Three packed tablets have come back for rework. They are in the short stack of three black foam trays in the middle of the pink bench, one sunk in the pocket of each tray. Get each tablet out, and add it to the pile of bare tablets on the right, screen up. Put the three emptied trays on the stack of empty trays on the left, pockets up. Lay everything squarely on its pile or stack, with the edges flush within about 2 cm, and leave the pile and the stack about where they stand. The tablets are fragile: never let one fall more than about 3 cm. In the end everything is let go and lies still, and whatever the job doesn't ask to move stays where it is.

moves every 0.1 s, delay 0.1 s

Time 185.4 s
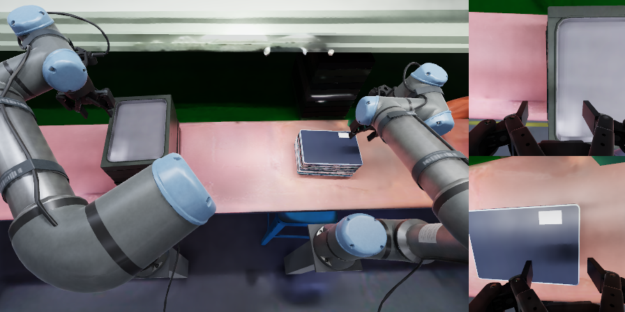C561 R618696375483599501598517496071 L395660373500600500600500507071

hold
hold
hold
hold
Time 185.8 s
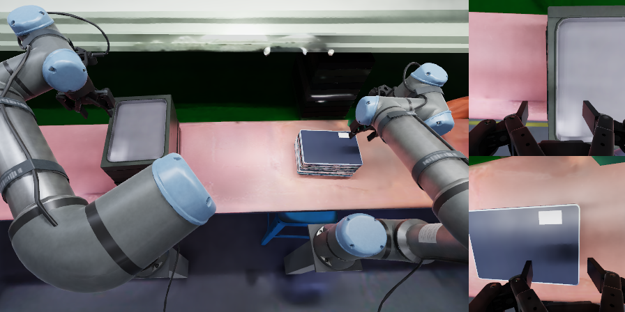C561 R618696375483599501598517496071 L395660373500600500600500507071

done
